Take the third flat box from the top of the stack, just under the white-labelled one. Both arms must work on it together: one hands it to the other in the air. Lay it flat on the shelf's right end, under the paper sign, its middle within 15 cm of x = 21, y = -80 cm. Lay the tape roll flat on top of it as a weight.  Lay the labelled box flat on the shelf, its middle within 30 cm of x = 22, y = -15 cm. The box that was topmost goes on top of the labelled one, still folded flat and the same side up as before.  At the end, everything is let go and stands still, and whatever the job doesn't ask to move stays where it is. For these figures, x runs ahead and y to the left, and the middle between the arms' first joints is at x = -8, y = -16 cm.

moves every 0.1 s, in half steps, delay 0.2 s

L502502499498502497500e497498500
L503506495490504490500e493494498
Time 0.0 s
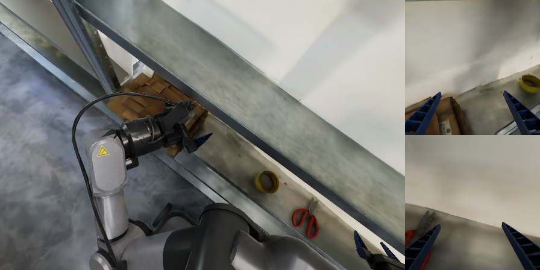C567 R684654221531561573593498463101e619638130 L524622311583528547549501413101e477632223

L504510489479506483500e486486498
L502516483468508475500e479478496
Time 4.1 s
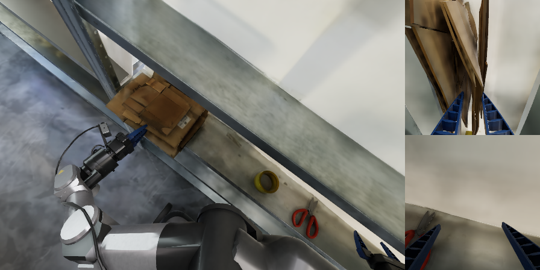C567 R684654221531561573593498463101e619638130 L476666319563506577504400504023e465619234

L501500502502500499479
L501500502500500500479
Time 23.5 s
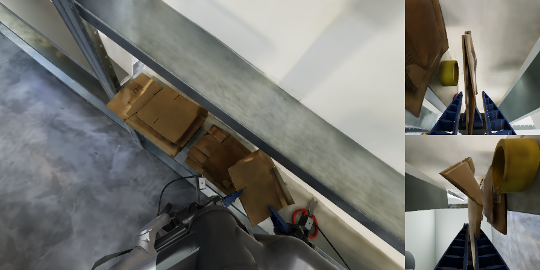C567 R591659247445500583500600500008e608639131 L565658260587500550500400499032e468609201

R511498489500502500493 L485500491
R523498474500504500493 L472500484
R548500445499510498493 L452504474
R569500423499514498493 L441504470
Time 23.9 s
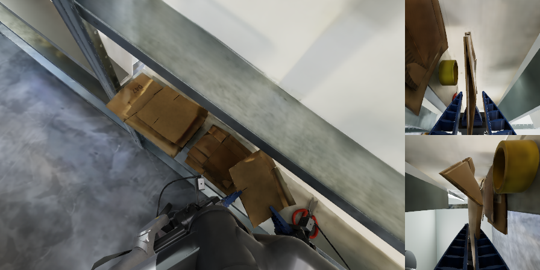C567 R594659245446499584499600500008e608637129 L562657258587499549499400499032e468608200

R584504409499518498493 L452504474
R587504404497518500493 L466504483
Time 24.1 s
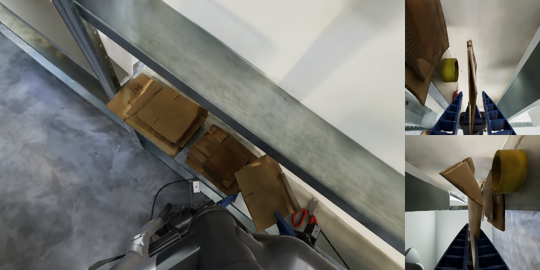C567 R600658237450499586500600501008e607634125 L557657255587499549499400499032e467605199

R589508400496520501493 L482502494
R591506401497524500493 L492502499
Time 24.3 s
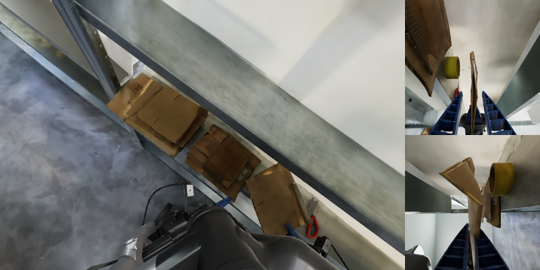C567 R609657228455499589499600501008e606630120 L554658253587499549499400499032e467603199

R591508401497528500493
R591510401497530500493
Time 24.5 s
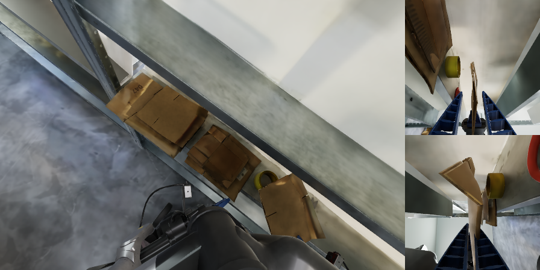C567 R619657218463499593499600501008e604625116 L553658252587499550500400499032e467602199

R591512401497534500493
R591510401497538500493
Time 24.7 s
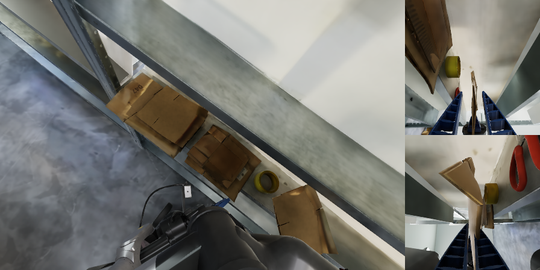C567 R628658208472499596500600501008e602622114 L553658252587499550500400499032e466602199

R591512401497542500493e485472484
R591514401498544501493e489478486
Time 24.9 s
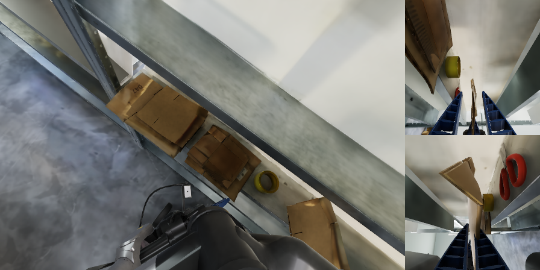C567 R637658199485499599500600501008e600620112 L553658253587500550500400499032e466602199

R590518407497542502493
R594516412497542500493
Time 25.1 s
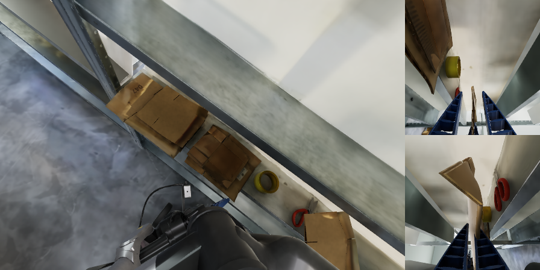C567 R647660189501499600500600501008e599618111 L552658253587500550500400499032e466602199

R597516419499542498493
R603516424500542500493
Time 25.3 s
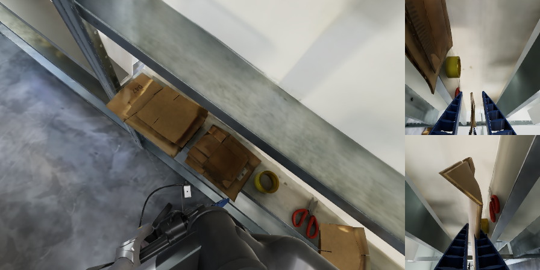C567 R657661180516500599500600500008e598618111 L552658253587500550500400499032e466602199

R612520435500542500493
R617522442500542500493
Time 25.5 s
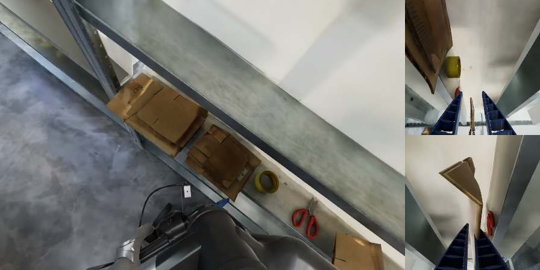C567 R667663172531500595500600500008e599620112 L552658253587500550500400499032e466602199

R617524449502542499493
R618526453502542499493
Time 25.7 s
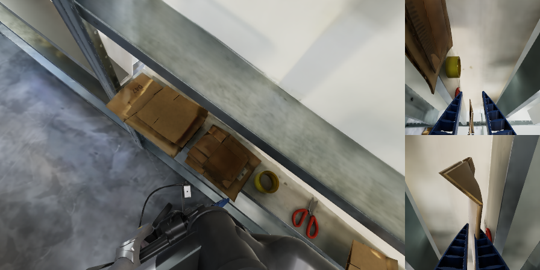C567 R680665166545500589500600500008e601622114 L552658253587500550500400499032e466602199

R610528462500536500493
R600530465500532500493
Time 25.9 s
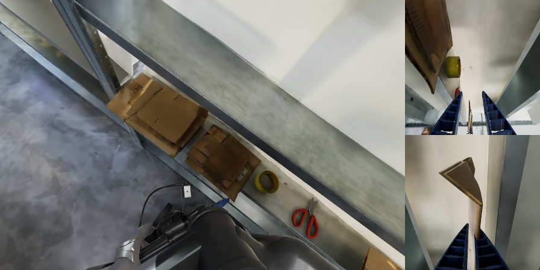C567 R692668160558500581500600500008e604626116 L552658253587500550500400499032e466602199

R562544479500520497493
R528558491500508497493
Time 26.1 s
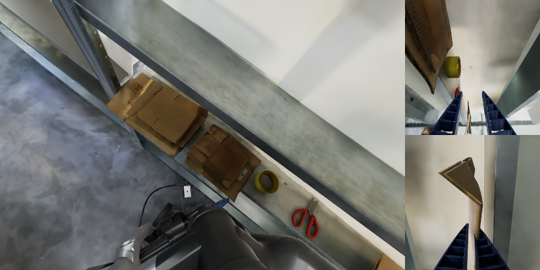C567 R702672157568501574499600500008e608629119 L552658253587500550500400499032e466602199

R509548498
R506530501
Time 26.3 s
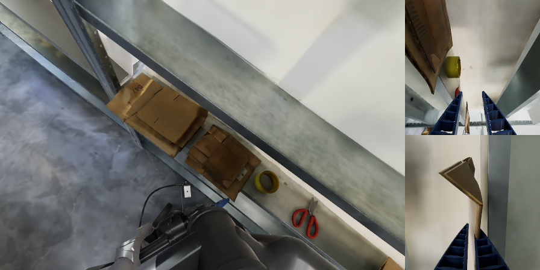C567 R705677155570500571501600500008e613632122 L552658253587500550500400499032e466602199

R501514502
R501504502
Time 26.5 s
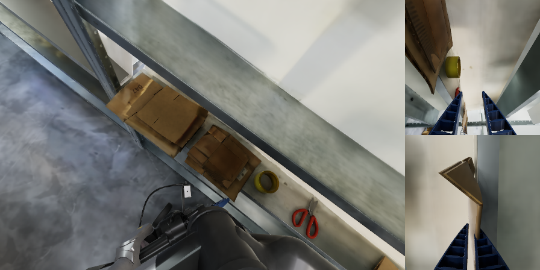C567 R706681155570500571500600500008e616634124 L552658253587500550500400499032e466602199

hold
hold
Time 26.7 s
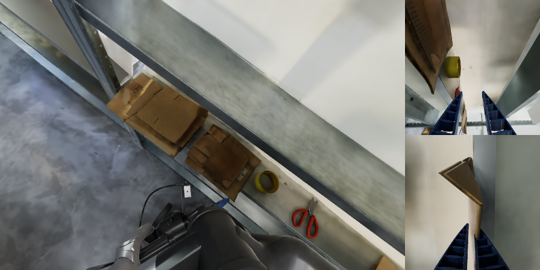C567 R706681155570500571500600500008e617634125 L552658253587500550500400499032e466602199

R498500501500498500523
R498500501500498500523
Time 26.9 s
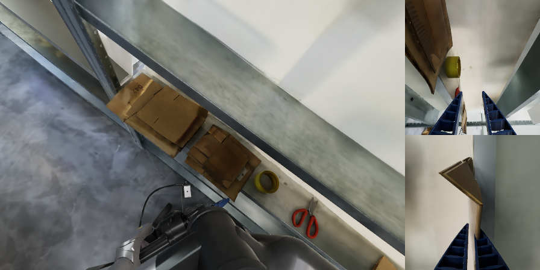C567 R706681155570500571500600500008e617634125 L552658253587500550500400499032e466602199

R500502500500500500517
hold
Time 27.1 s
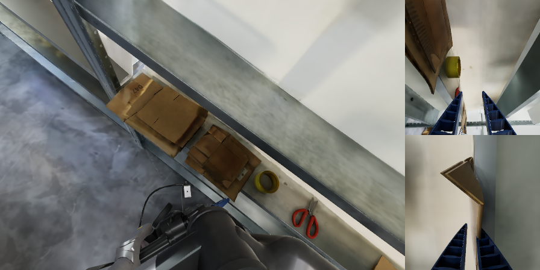C567 R706681155570500571500600500027e618634125 L552658253587500550500400499032e466602199

hold
hold
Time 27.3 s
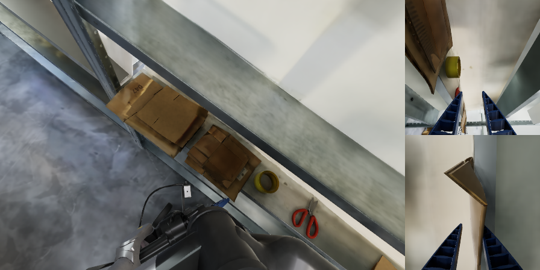C567 R706681155570500571500600500029e618634125 L552658253587500550500400499032e466602199

hold
R496500495
R491498492
R473498473
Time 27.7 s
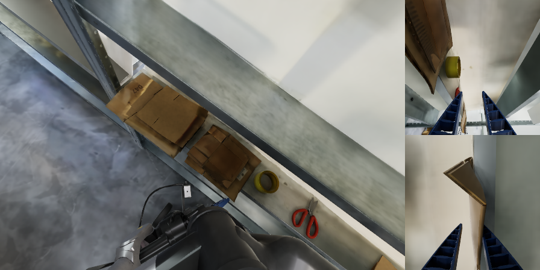C567 R706681155570499572500600500029e618634125 L552658253587500550500400499032e466602199

R457496455
R446486476493492498500
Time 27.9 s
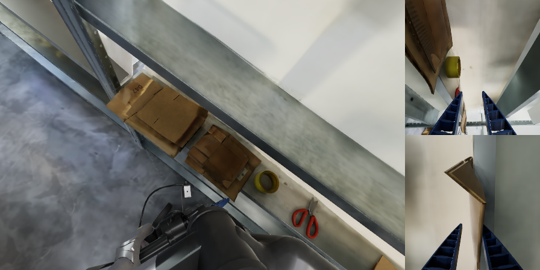C567 R704681154569499572501600501029e617634124 L552658253587500550500400499032e466602199

R439472510485482494500
R430460547476470483500
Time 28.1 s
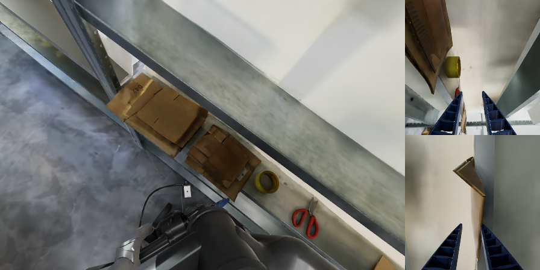C567 R698680151568500573501600499029e613632122 L552658253587500550500400499032e466602199

R423458567469462473500
R427460582466458466511
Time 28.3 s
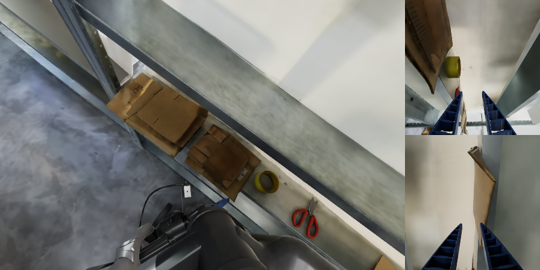C567 R691676155560503580508599491029e608629119 L552658253587500550500400499032e466602199

R430466585465456461511
R431470590469456461513
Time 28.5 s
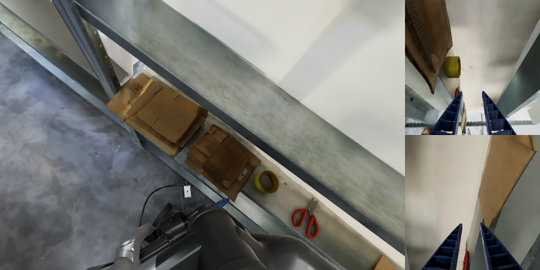C567 R684672164547507588523595480034e603625116 L552658253587500550500400499032e466602199

R430472593474456460509
R425478599480456455514
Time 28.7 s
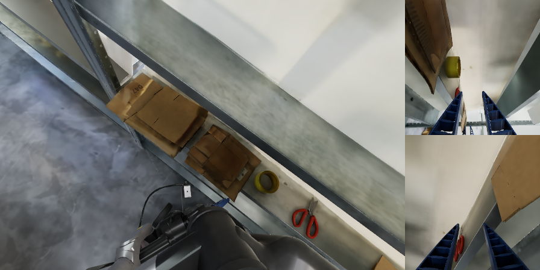C567 R677669174534512593540588474043e601622114 L552658253587500550500400499032e466602199

R420482606486454453511
R420486608491456453515
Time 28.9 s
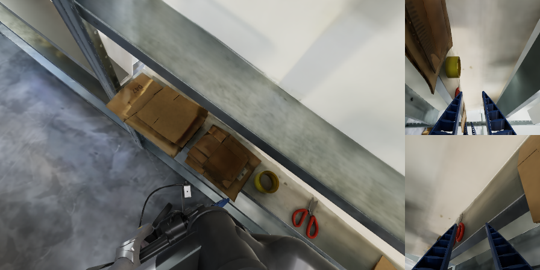C567 R669667184521516597558577475051e600621113 L552658253587500550500400499032e466602199

R419486611496456452511
R418486612497454454516
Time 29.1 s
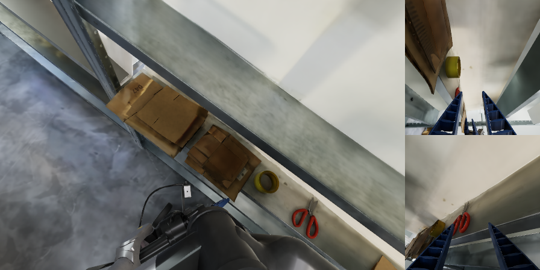C567 R661666195507518598574565483060e600622114 L552658253587500550500400499032e466602199

R419486611497454454511
R418490610498456456515
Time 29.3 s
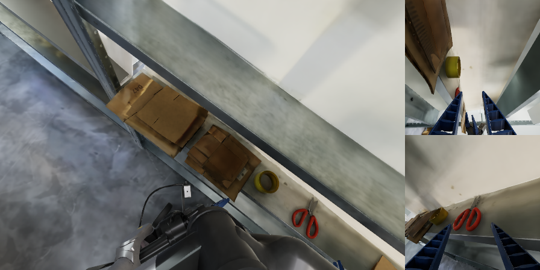C567 R652666206494519598586551495070e601624115 L552658253587500550500400499032e466602199

R415494609499458460510
R414500608501460466511
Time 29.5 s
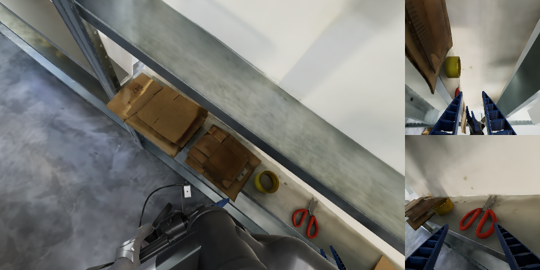C567 R644665217482523596593536508080e605626116 L552658253587500550500400499032e466602199

R413504606504462469507
R412512605507466474509e531552559
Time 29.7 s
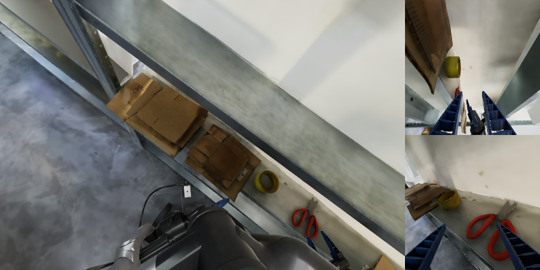C567 R635666228472527592595523522087e609629119 L552658253587500550500400499032e466602199

R409514604508466478506e527554573
R418516597508470484507
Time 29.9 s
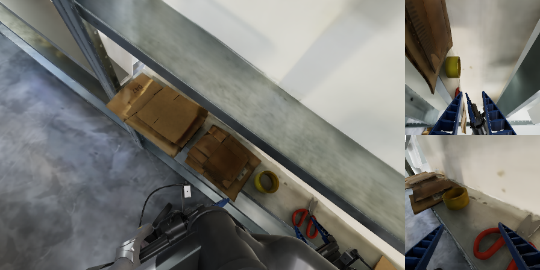C567 R626668238464529588593513534092e612634125 L552658253587500550500400499032e466602199

R428512587506474485505
R450508559504482489500
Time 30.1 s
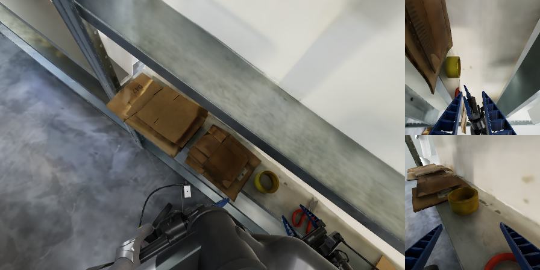C567 R618671248456530585589506544097e615639132 L552658253587500550500400499032e466602199

R467502539503488495500
R488504517
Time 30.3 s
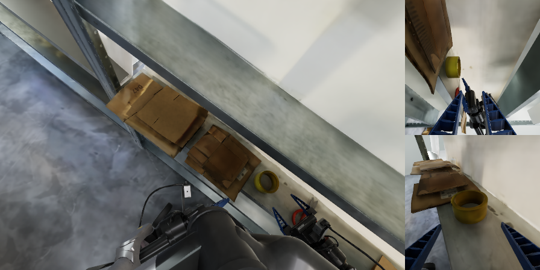C567 R612672254451531582586501551099e617642137 L552658253587500550500400499032e466602199

R495500506
hold
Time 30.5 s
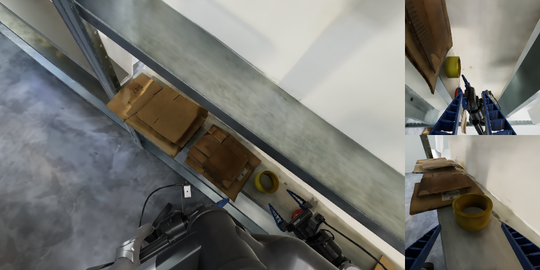C567 R610672256450531581585500553099e618643140 L552658253587500550500400499032e466602199

hold
hold
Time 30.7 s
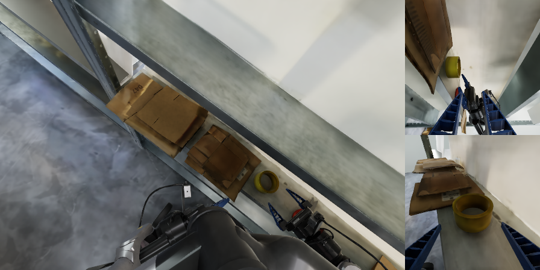C567 R610672256450531581585500553099e618643140 L552658253587500550500400499032e466602199

R493504513
R488510527
R479516544
R472520555
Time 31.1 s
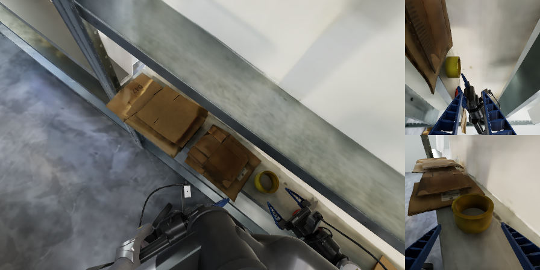C567 R609674259450531581585500553099e618644142 L552658253587500550500400499032e466602199

R467518556e510512538
R469516552e516508533
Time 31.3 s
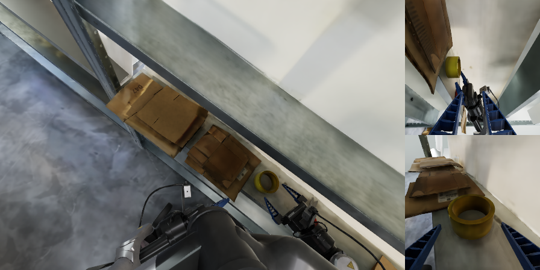C567 R606676264450532581585500553099e618646146 L552658253587500550500400499032e466602199

R474516535
R479510529
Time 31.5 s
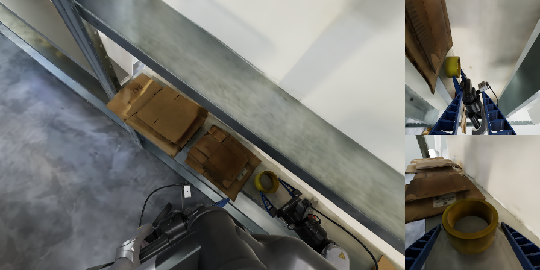C567 R603678270450531581585500553099e619647150 L552658253587500550500400499032e466602199

R490504516501500502460
R497500505501500502460e513498500
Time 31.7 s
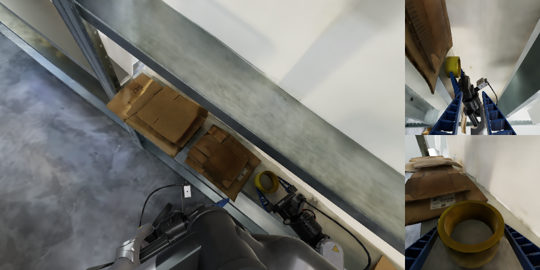C567 R601679273450531581585500553099e619647153 L552658253587500550500400499032e466602199

R501500502500502500460e513498495
R502500499499500498460
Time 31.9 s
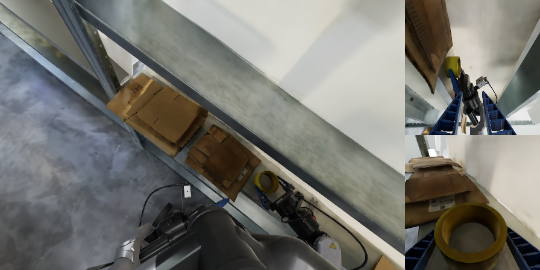C567 R601679273450530581585500553092e619647153 L552658253587500550500400499032e466602199

R500500497500500500460
R502478499
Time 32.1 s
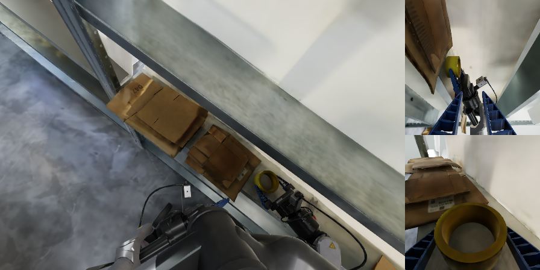C567 R601679273450531581585500552092e620647153 L552658253587500550500400499032e466602199

R502456499
R501446502
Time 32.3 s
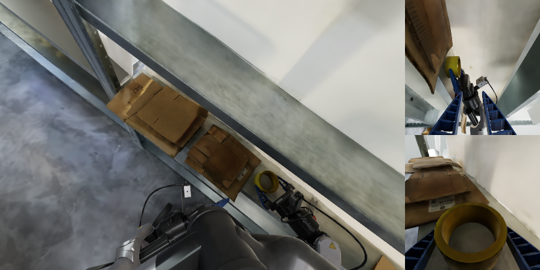C567 R601678273450531581585501552092e621647153 L552658253587500550500400499032e466602199

R500452500
R502472499e522494496
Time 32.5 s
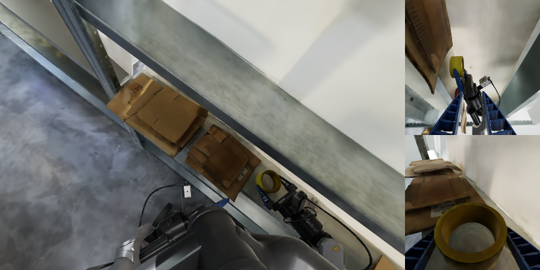C567 R601673273450531581585501552092e621647152 L552658253587500550500400499032e466602199

R503488500e519496495
hold
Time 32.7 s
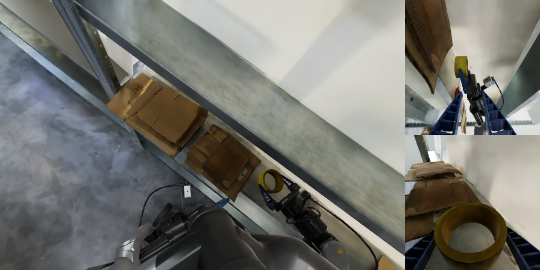C567 R601669273450531581585501552092e622646152 L552658253587500550500400499032e466602199

R498496501
hold
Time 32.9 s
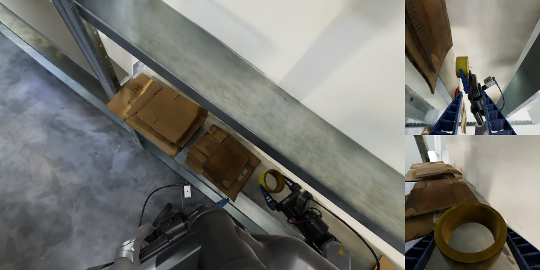C567 R601669273450531581585500552092e624646151 L552658253587500550500400499032e466602199

hold
hold
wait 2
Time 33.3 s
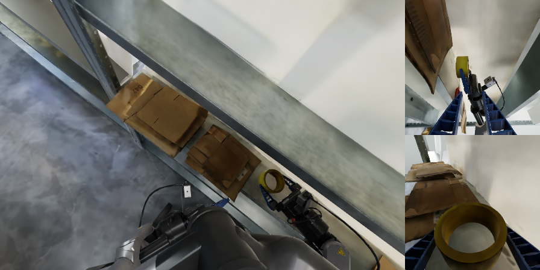C567 R601669273450531581585501552092e624646151 L552658253587500550500400499032e466602199

hold
R511498489500502500490
R526498478500506500490
R557502450499512498490
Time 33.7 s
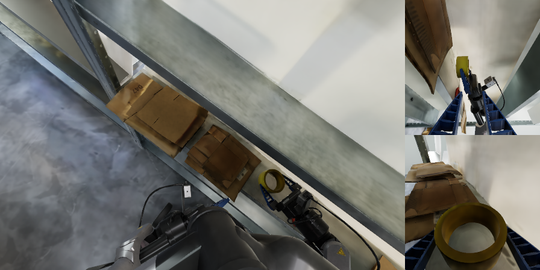C567 R601668273450530581585501552092e624646150 L552658253587500550500400499032e466602199

R580502427499518498490
R596504415499522498490
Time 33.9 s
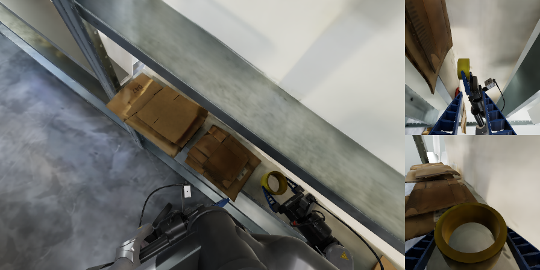C567 R606668269453530583587500549092e624644145 L552658253587500550500400499032e466602199

R598504408497522500490
R603506407497522500490
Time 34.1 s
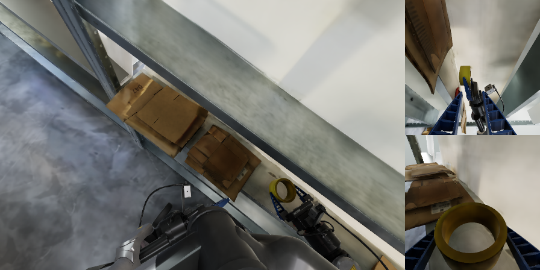C567 R615667260459529586590500543092e624641137 L552658253587500550500400499032e466602199

R603506407497524500490
R604510409497526500490
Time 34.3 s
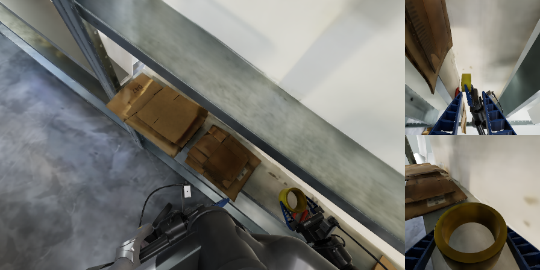C567 R626667251466529589593500536092e622636129 L552658253587500550500400499032e466602199

R607512409497528500490
R609514412496532501490
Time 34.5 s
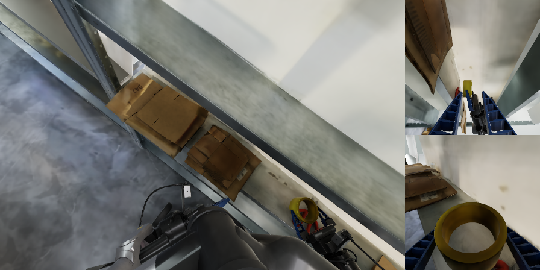C567 R636667243474529592596500528092e620633124 L552658253587500550500400499032e466602199

R610512414497534500490
R610512417497534500490e463494491
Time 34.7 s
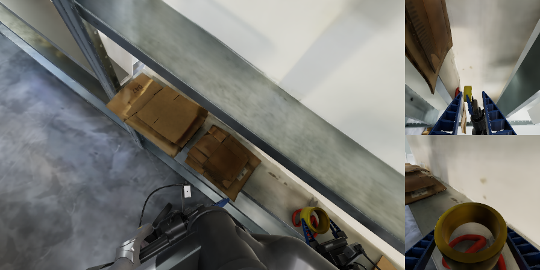C567 R647667234484530594599500517092e617630120 L552658253587500550500400499032e466602199

R612514415497534500490
R611512418498536501490
